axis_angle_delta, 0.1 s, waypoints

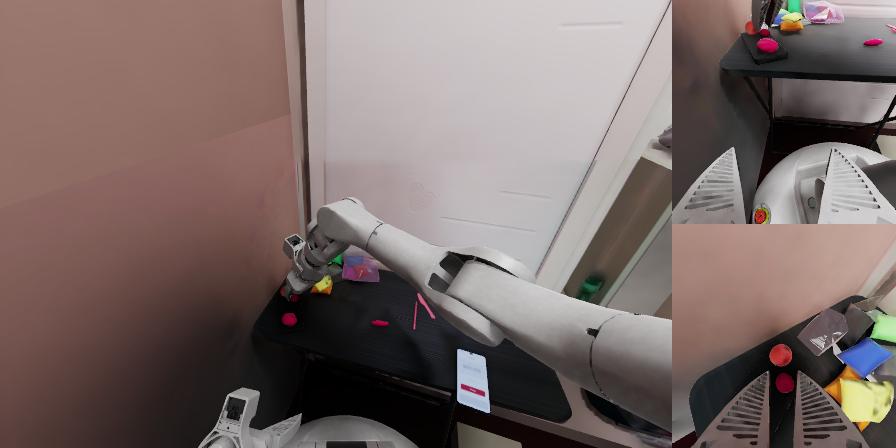R 488 150 45, 38 33 -87, 67 -75 1, 32. L 188 168 -22, 69 -15 -71, -21 -98 0, 119. Base. Camera -121 24 645, 86 0 -50, -1 -100 0

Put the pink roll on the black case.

right position: 0.0 -0.5 1.7; rotation: 0.02 0.73 -0.68 0.8; gripper: 3.1
left position: 0.0 0.0 0.0; rotation: -0.84 0.51 0.20 0.2
base: -0.1 0.0 -0.1
